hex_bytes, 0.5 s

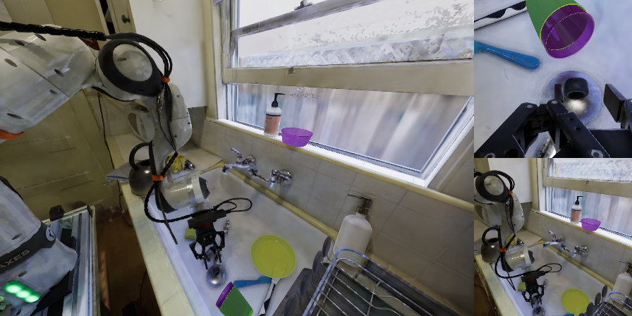R -81 612 321, 32 67 -67, -90 0 -43, 48. Camera 499, 1 46 89, 100 -1 0

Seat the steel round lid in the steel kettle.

7F37FD8C0800800800759
